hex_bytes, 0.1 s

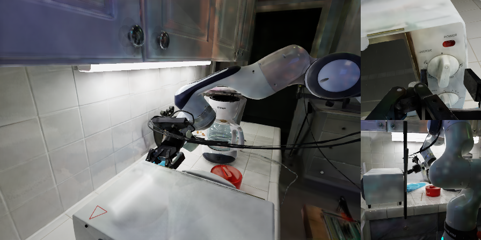R -72 355 466, -38 35 -86, -87 17 46, 46. Camera 492, 1 34 94, 100 -3 0

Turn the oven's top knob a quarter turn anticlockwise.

80080080080080080073E
